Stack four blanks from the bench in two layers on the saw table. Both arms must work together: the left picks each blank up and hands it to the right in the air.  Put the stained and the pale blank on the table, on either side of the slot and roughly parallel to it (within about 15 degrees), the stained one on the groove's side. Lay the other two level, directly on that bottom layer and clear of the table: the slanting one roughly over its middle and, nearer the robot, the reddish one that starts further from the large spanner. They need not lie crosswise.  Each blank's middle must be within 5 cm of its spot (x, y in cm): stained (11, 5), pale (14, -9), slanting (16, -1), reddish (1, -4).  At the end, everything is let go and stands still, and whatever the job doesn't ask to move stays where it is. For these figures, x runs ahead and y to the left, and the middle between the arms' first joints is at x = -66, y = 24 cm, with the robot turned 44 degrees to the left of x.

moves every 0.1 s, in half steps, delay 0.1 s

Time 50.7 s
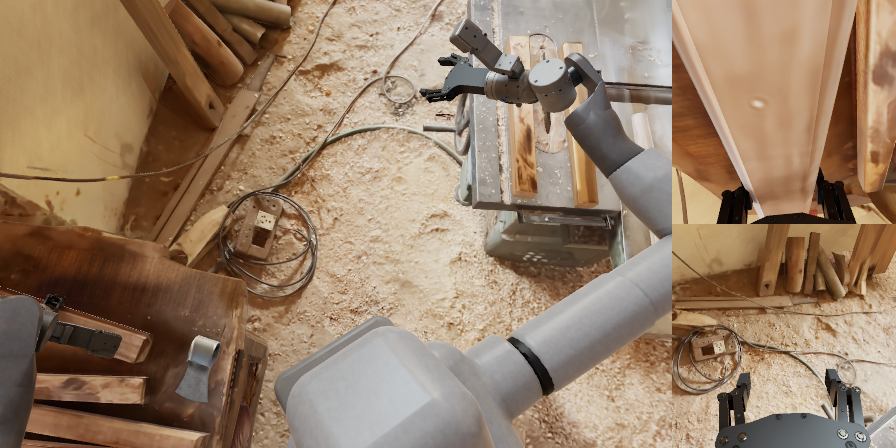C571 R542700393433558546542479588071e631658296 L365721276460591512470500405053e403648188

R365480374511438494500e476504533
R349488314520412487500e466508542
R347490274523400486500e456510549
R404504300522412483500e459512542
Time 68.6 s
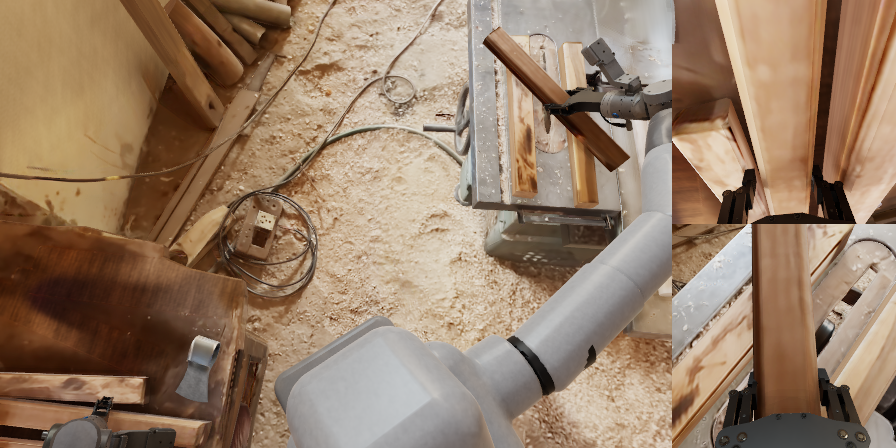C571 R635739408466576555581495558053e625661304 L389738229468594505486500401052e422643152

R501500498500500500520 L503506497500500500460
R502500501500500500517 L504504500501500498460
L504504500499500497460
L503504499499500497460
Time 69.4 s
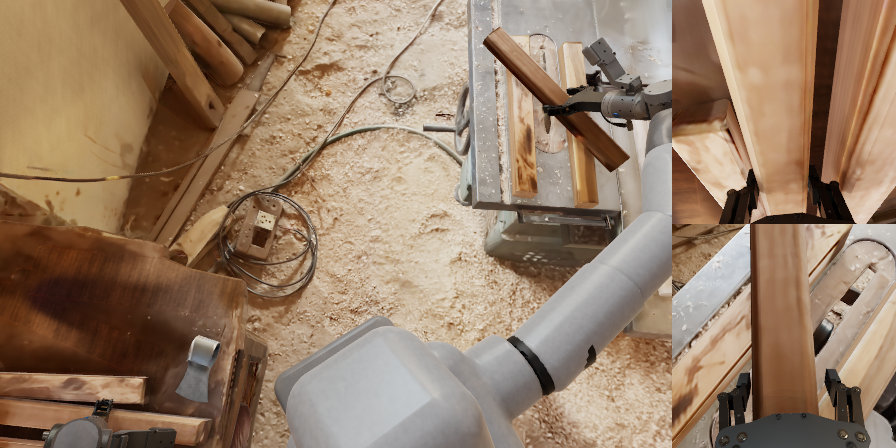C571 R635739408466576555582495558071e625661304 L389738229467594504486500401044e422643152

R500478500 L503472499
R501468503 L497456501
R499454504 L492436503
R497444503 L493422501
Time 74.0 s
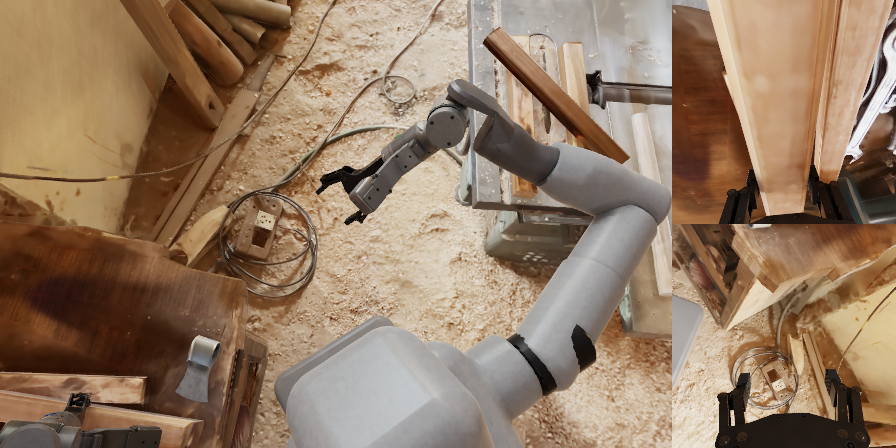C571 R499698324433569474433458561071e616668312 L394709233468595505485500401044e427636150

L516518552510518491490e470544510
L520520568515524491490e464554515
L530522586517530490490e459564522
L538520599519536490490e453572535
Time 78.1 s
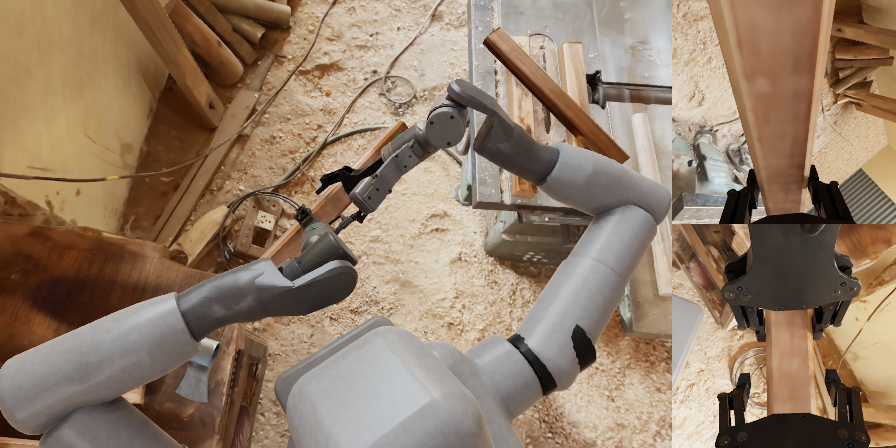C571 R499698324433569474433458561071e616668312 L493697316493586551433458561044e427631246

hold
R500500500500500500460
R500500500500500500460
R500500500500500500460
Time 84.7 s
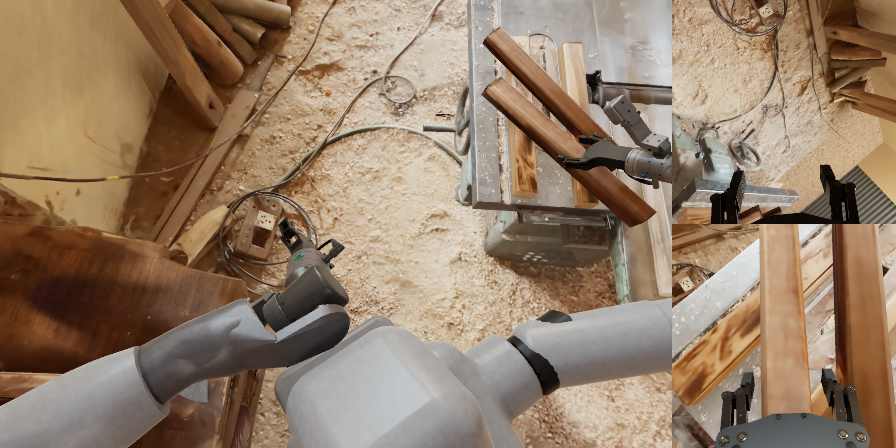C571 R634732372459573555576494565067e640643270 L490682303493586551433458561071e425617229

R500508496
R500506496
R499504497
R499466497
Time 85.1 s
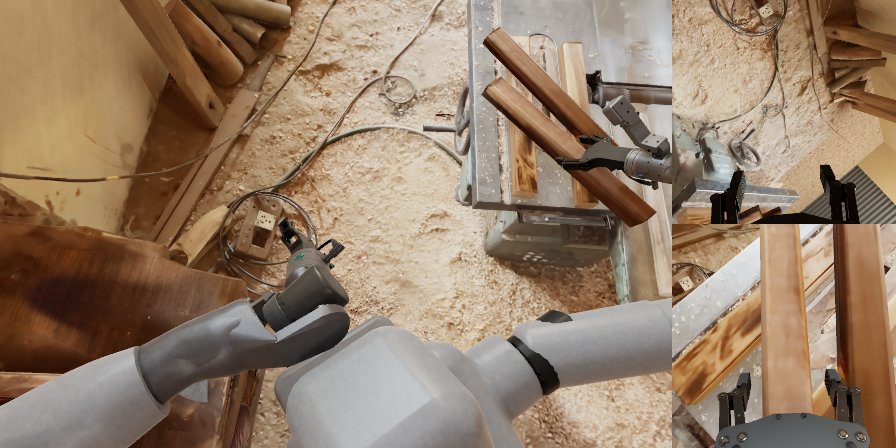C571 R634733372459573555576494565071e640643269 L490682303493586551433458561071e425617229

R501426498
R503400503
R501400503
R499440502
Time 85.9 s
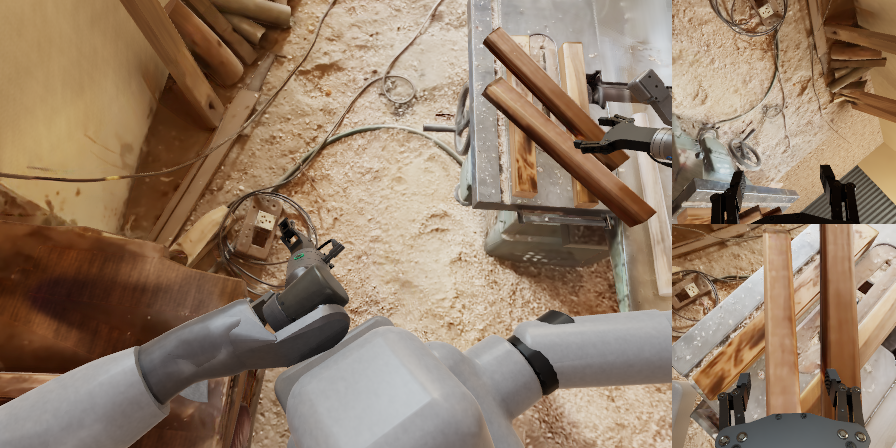C571 R634713372459573555576494565071e639638263 L490682303493586551433458561071e425617229

hold
hold
hold
hold
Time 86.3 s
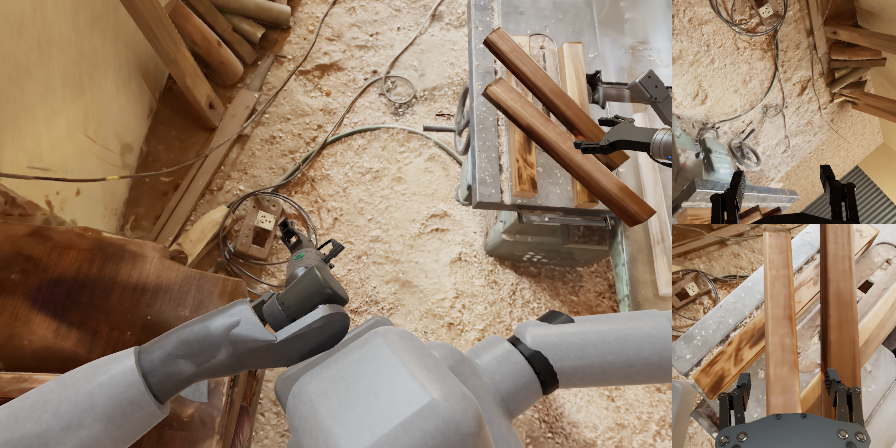C571 R634713371459573554576494565071e639638263 L490682303493586551433458561071e425617229

hold
hold
hold
hold
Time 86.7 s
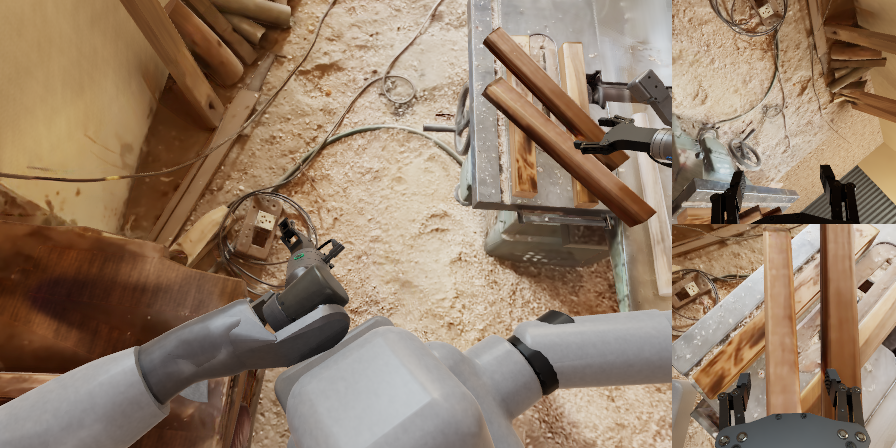C571 R634713371459574554576494565071e639638263 L490682303493586551433458561071e425617229

hold
hold
hold
hold
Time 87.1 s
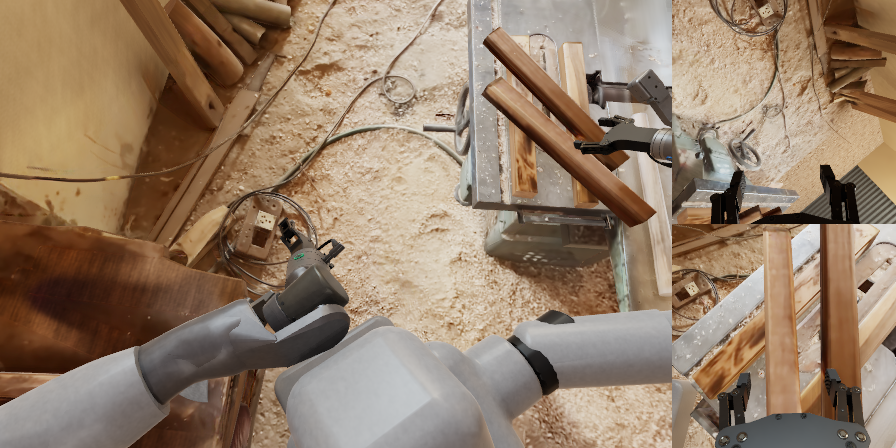C571 R634713371459574554576494565071e639638263 L490682303493586551433458561071e425617229

done
